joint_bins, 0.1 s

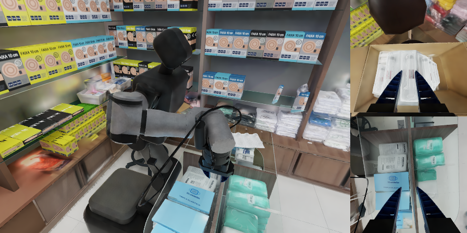R joints -79 -99 73 -106 63 -70 28, 341 -300 129, 3 31 -95, 100 -8 1, 42. L joints 40 4 86 -70 -157 -47 -125, -440 594 -96, -47 45 -76, 69 72 0, 32. Camera 378 -844 693, -31 82 -48, 94 35 0

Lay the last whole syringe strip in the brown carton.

128 128 128 128 128 128 128 106 129 127 127 136 134 137 134 0
